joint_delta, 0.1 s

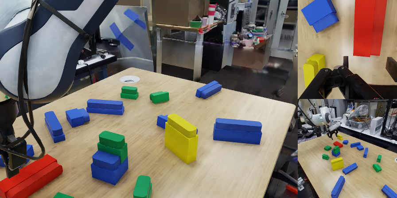R joints 18 25 20 -113 -25 147 -44, 532 386 97, 20 3 -98, -97 -14 -20, 64. Camera 44 475 432, 63 -64 -44, -72 -70 0

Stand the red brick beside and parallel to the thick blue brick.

R487500493477496526486511
